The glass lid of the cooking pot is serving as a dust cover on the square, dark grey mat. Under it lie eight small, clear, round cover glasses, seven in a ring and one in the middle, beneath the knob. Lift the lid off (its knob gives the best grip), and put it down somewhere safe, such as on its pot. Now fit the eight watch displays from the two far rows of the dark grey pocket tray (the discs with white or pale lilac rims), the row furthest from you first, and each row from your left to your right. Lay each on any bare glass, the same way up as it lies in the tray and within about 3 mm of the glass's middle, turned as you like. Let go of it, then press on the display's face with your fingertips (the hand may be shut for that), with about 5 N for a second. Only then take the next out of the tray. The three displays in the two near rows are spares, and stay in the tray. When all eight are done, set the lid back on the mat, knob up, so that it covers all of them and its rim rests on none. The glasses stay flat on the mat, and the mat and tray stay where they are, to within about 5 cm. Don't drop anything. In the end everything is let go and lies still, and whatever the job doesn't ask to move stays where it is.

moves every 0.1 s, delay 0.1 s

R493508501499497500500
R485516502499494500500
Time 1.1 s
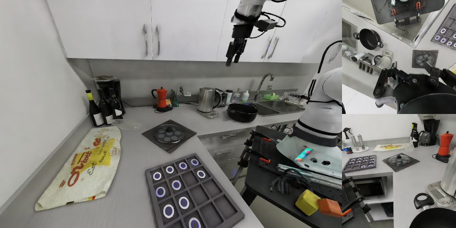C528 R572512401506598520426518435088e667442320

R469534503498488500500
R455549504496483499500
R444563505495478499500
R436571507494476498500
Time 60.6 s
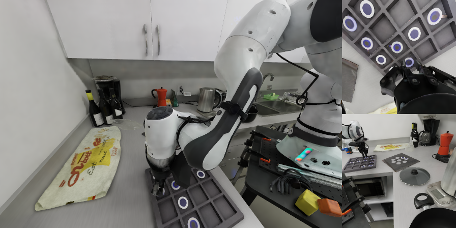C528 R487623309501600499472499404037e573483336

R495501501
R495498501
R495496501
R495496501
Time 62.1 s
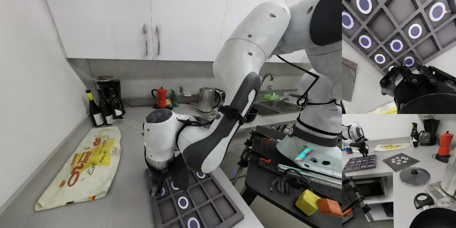C528 R485624309500600500473500404037e573484335

hold
hold
R500502500500502499500
R499505500500505499500
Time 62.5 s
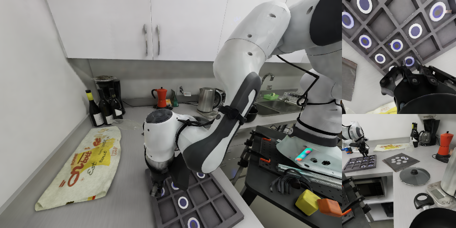C528 R485624309500600500472500404037e573484335

R499506500500504499500
R499508500
R500507500
R500506500
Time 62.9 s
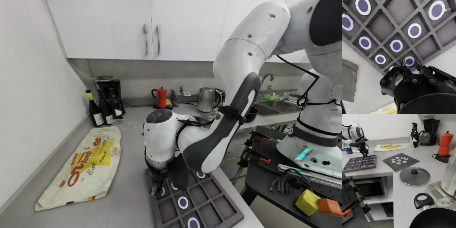C528 R485624310500600500469500405037e573484335

R500506499
R500505499
R500505499
R500505499
R500505499499500500511
R499505499499500500511
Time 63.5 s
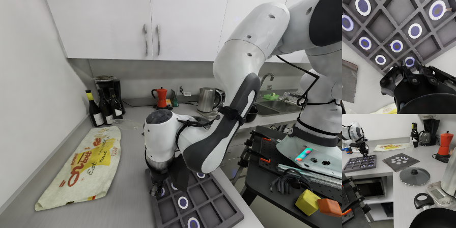C528 R486624310500600500469500405038e573485335

R499505499499500500509
R498505499
R498505499
R498506499
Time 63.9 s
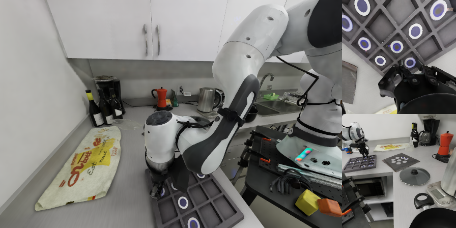C528 R486625310500600500469500405048e572485335

R499505499
R499504499
R499503499
R499502499
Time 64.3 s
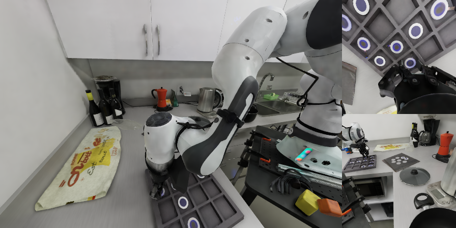C528 R486626310500600500469500405048e572486335

R499502499
R499502499
R499501499
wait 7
R499501499500500500460
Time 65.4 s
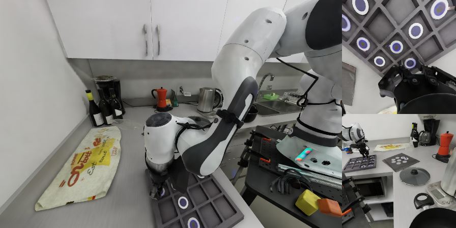C528 R486627310501600500469500405048e572486335

R499501499500500500460
R499501500500500500460
R501502502501500500465
R501502502501500500465
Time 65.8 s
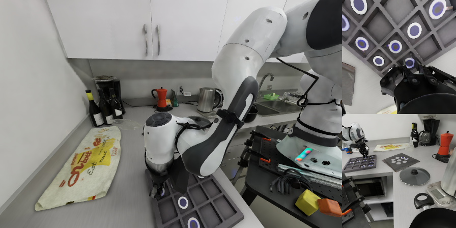C528 R485626309500600499469499405036e572486335

R501502502501500500465
R501502502
R501502502
R501502502
R501502502
R503496503
R506490503
R507479503
R507468503
R507458518501503500490
R506450532500506499490
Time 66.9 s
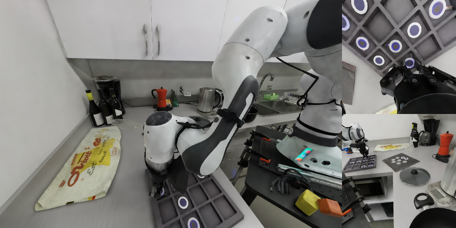C528 R485624310499600500469499405036e573484336

R506456557500512499490
R508467576500516498490
R511478588500518497490
R513486590500519496490
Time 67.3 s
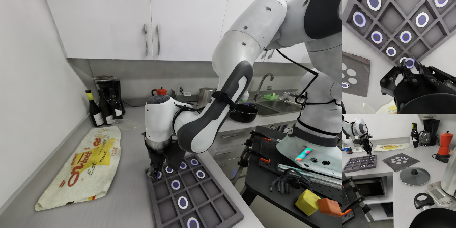C528 R481617325497600500457498410036e575480341

R511488587500519496490
R509488583499519497490
R507488581499519497490
R503487580499519497490
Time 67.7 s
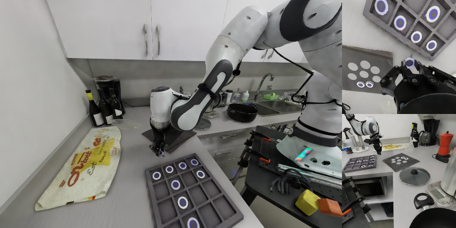C528 R482617354497600501440499420036e576480351

R500489580499520497490
R498491580498520497490
R496495573498520497490
R495498566498521497490
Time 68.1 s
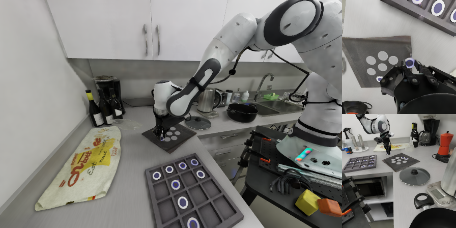C528 R482615384498600501424499435036e577482360

R495505549498516497490
R495510535498512497490
R496515518498507497490
R497517508498504497490
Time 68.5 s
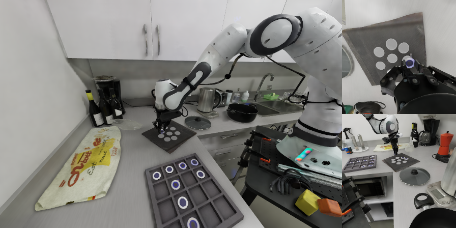C528 R481618399498600501417499444036e576487366

R498514501498503497490
R499510499499503498490
R499504498499503498490
R499500498499503498490
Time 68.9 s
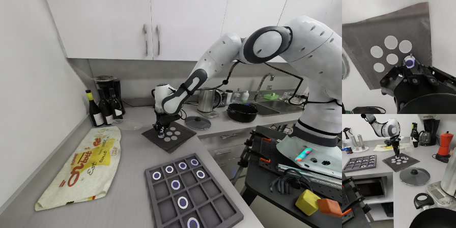C528 R480625400499600501416499445036e574493367

R499496498
R500494498
R501493498
R501493497
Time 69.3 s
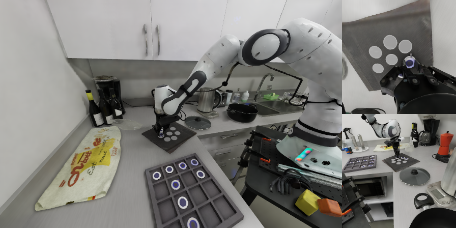C528 R480626401499600501416499446036e573495368

R501493497
R501493497
R502493497
R502494497
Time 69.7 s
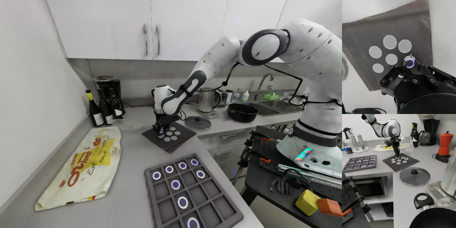C528 R480625401499600501415500447036e573495368

R502495497
R502497497
R502497498
R502497499
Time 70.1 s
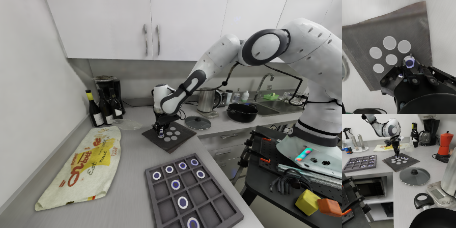C528 R480625400500600500415500448036e573494368

R502497500
R502498500
R502499500
R503500500
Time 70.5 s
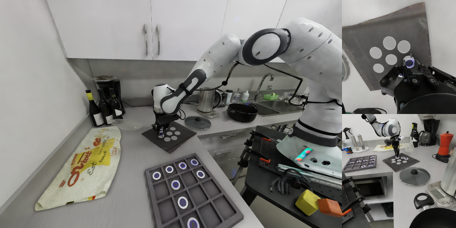C528 R479624400500600500415500448036e574494368

R503500500
R503500500
R503500500
hold
hold
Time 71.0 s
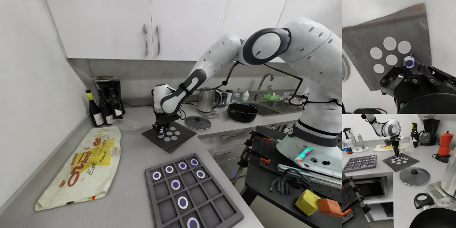C528 R480624400501600500415501448036e574494367

hold
hold
hold
R498501501
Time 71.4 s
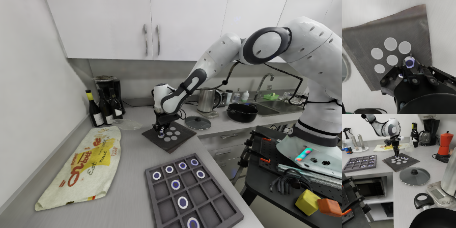C528 R481624400501600500415501448036e574493368

R498501501
R496503502
R493505502
R493507502
R493509502
R494510502
R494512502
R494513502
R494513502
R493511503
R493509503
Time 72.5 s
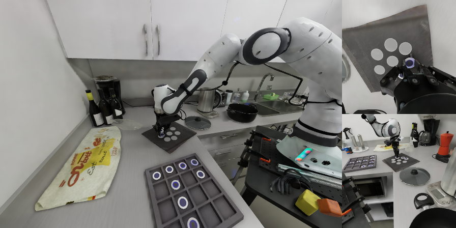C528 R481625399502600499415501448036e574494368

R492508503
R492508503
R492508503
R492508503
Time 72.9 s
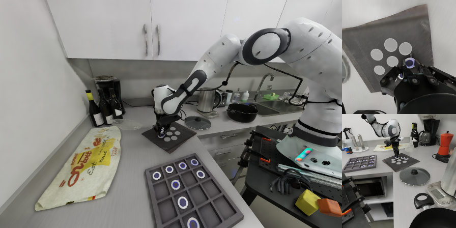C528 R481625399501600500415501448036e574494368

R493506503
R495504502
R497501501
hold
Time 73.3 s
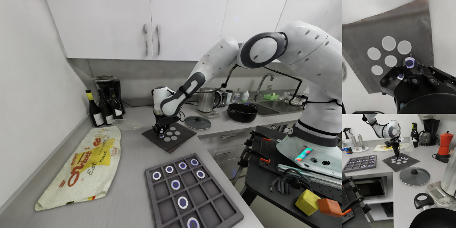C528 R479627400500600500415500448036e573497368

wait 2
R502499499
R502499499
R502499499
R502499499
R502499499
R502499499
R502499499
R502499499
R502500500
R502500500
R502500500
R502499500
R502500500
R502500500
R502499500
R502499500
R502499500
R502499500
R502499500
R502499500
R501499500
R501499500500499500514
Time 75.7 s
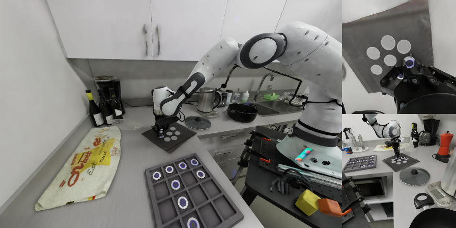C528 R479627400500600500415500448036e573497368

R501499500500499500514
R501499500500499500514
R500498500500500501508
R499494500
